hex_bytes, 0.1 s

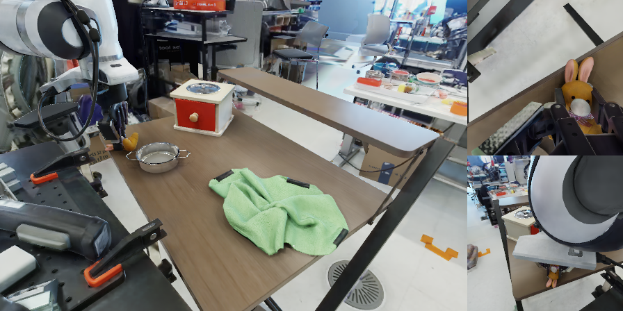R -274 336 580, 0 100 0, -8 0 100, 31. Camera 355, 2 53 85, 100 -4 0

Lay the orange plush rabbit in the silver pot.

7F27FF7887FA7EC807FFF
